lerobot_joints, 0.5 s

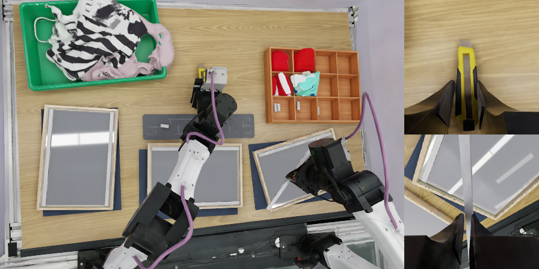R joints 22 82 64 -65 8 63, 230 -206 107, 14 -9 -99, -67 -74 -3, 10. L joints -34 128 81 16 -27 -17, 514 40 28, 88 -4 -47, -4 -100 2, 28. Camera 304 199 864, 7 -18 -98, -2 -98 18
{"right_j1.pos": 21.6, "right_j2.pos": 82.0, "right_j3.pos": 63.9, "right_j4.pos": -65.0, "right_j5.pos": 8.3, "right_j6.pos": 63.1, "right_grip.pos": 10, "left_j1.pos": -34.4, "left_j2.pos": 128.3, "left_j3.pos": 81.0, "left_j4.pos": 16.3, "left_j5.pos": -27.3, "left_j6.pos": -16.9, "left_grip.pos": 29}

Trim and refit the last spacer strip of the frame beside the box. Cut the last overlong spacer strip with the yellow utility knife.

{"right_j1.pos": 5.1, "right_j2.pos": 66.5, "right_j3.pos": 46.5, "right_j4.pos": -66.3, "right_j5.pos": 10.0, "right_j6.pos": 79.2, "right_grip.pos": 0, "left_j1.pos": -34.7, "left_j2.pos": 130.8, "left_j3.pos": 80.2, "left_j4.pos": 22.3, "left_j5.pos": -29.9, "left_j6.pos": -15.7, "left_grip.pos": 0}
